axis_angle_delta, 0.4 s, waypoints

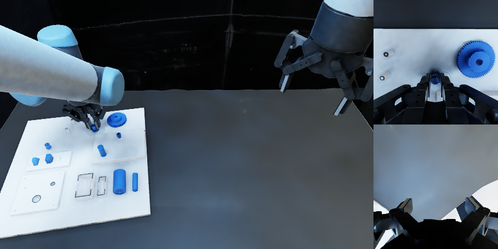R 337 -255 314, 0 1 -100, -67 -74 -1, 85. L 565 242 37, 0 0 -100, 11 -99 0, 14. Camera 22 -30 597, 68 -2 -73, -5 -100 -1

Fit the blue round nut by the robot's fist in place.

right position: 0.0 0.0 0.0
left position: 1.9 4.6 3.4; rotation: -0.24 -0.97 0.00 0.1; gripper: 0.0
